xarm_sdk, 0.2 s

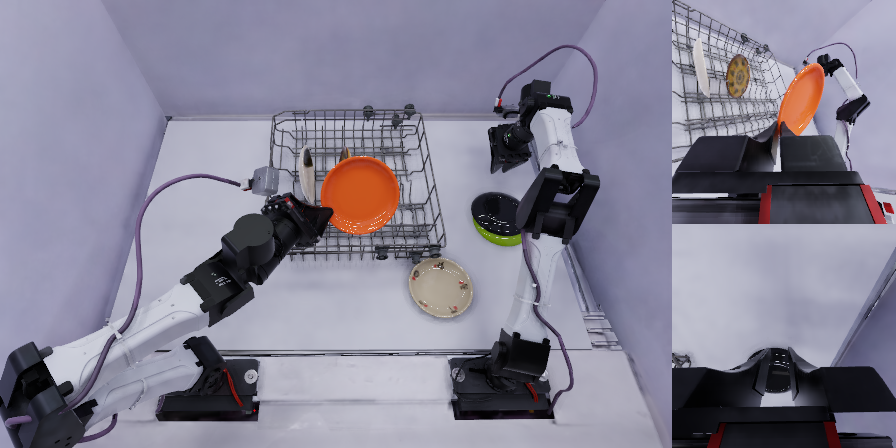R 524 -409 62, 30 4 -95, 12 -99 -1, 30. L 261 61 259, 85 -51 -14, -30 -68 67, 5. Camera -117 47 858, 50 -1 -86, -1 -100 1
right.set_servo_cartesian([524.0, -408.6, 62.2, -179.6, -17.4, 6.5])
right.set_gripper_position(307)
left.set_servo_cartesian([260.5, 61.2, 259.3, 101.6, -46.5, 50.4])
left.set_gripper_position(49)

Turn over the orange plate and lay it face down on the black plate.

right.set_servo_cartesian([510.1, -406.5, 38.0, -179.6, -12.7, -0.3])
right.set_gripper_position(304)
left.set_servo_cartesian([260.4, 61.2, 259.0, 101.7, -46.5, 50.3])
left.set_gripper_position(0)
